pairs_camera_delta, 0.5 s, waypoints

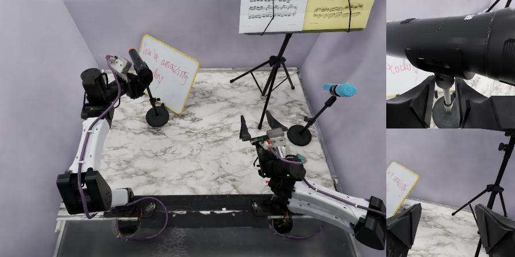R 210 -41 738, -21 -98 7, 97 -21 -9, 76. L -185 -181 822, 67 -59 44, 74 58 -35, 27. Camera 949, -1 -50 -87

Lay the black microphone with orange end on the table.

R: position x=-53 y=-15 z=-11 rotation rx=+12.3 ry=+1.9 rz=-16.2 grip=+1 | L: position x=+77 y=+28 z=-40 rotation rx=+6.7 ry=+7.8 rz=+17.3 grip=-27
